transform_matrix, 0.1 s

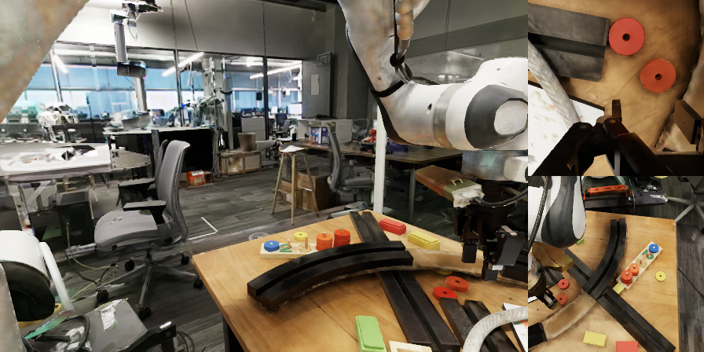R 668 -163 52, 0 0 -100, 70 71 0, 50. Camera 83 -277 338, 62 75 -23, 77 -64 -3
matrix: -0.713 0.701 -0.003 0.668 0.701 0.713 0.003 -0.163 0.005 0.000 -1.000 0.052; gripper: 0.050

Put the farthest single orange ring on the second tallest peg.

matrix: -0.710 0.705 -0.002 0.665 0.705 0.710 0.001 -0.139 0.002 -0.001 -1.000 0.044; gripper: 0.051
